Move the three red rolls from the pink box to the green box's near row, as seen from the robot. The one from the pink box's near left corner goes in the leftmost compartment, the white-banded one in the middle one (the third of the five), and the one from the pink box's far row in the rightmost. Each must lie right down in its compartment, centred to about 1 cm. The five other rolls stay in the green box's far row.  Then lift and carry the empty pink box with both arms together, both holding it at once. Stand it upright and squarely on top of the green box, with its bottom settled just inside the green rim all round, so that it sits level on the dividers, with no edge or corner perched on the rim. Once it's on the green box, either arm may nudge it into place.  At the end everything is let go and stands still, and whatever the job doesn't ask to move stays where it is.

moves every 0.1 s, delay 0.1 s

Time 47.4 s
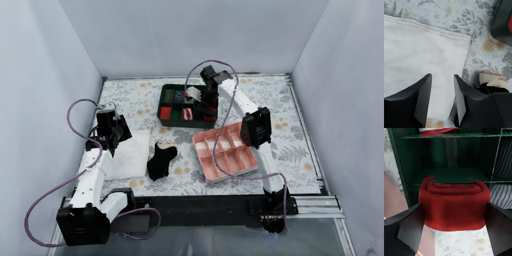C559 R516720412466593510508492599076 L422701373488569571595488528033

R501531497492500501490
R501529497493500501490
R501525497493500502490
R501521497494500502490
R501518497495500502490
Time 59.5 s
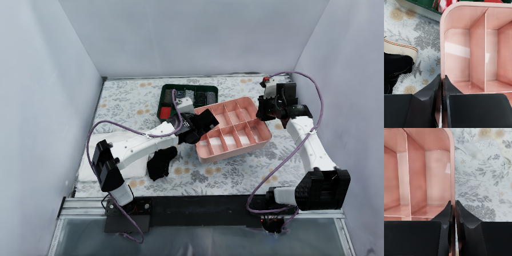C559 R565693389477572566597511522003 L492693373491571570597490523003

R479483527503508502498 L476486544502509498498
R480482528504508502498 L477486544503509498498
R479480529505508502498 L478485545504509498498
R479479530505508502498 L478485546504509498498
R479479530505508502498 L478485546505509497498
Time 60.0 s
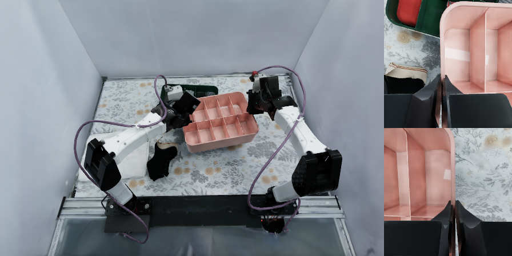C559 R558694397482573566598511515003 L483694386495572569598491516003

R479479531505508502498 L478485547505509497498
R481480530505508502498 L480487548504509497498
R482481529505508502498 L483488548504510497498
R481481529505508502498 L484487550504510497498
R480477531506508502498 L483483551505510497498
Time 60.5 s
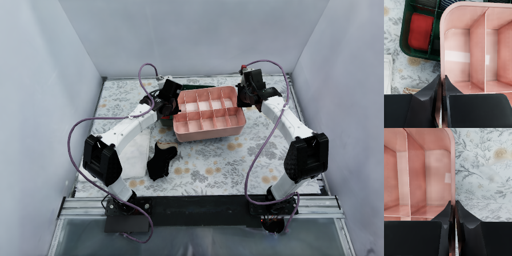C559 R549696407486573566599510509003 L474696401500573569599491509003

R480475531507508503498 L481480550505510497498
R480475531507509502498 L481480550505510497498
R480475530506509502498 L481481549505510497498
R480475530506508502498 L482482548505509497498
R480476529506508502498 L481483548505509496498
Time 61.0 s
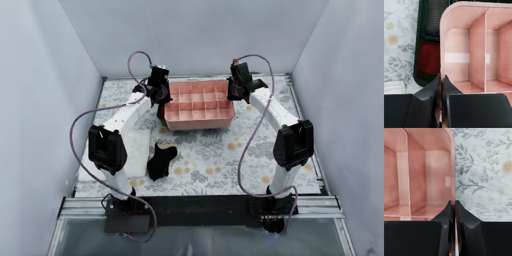C559 R540696418492573568599510501003 L465696418505572569600491502003

R481477527505508502498 L482484546505509497498
R482477525505508502498 L483484542505509496498
R486477520505506502498 L487483533505508497498
R489482515505505502498 L490486526504506497498
R492484512505504502498 L494489521504505497498
